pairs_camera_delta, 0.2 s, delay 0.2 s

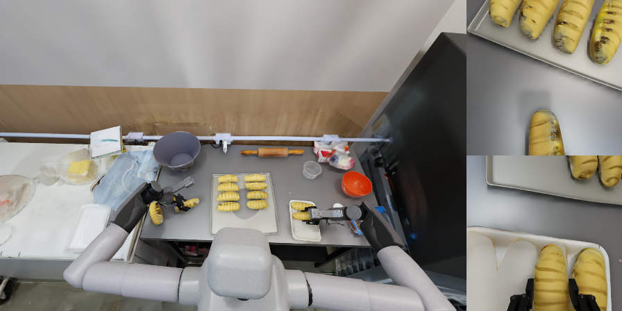R 367 311 1007, -57 29 77, 3 -93 37, 40. L -254 263 1057, 39 41 83, 44 71 -56, 45. Camera 1018, 0 -62 -78

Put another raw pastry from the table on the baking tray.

R: position x=-9 y=-14 z=-21 rotation rx=-0.4 ry=+0.1 rz=-0.2 grip=-6 | L: position x=+0 y=-4 z=-7 rotation rx=-0.2 ry=+0.0 rz=-0.1 grip=-6
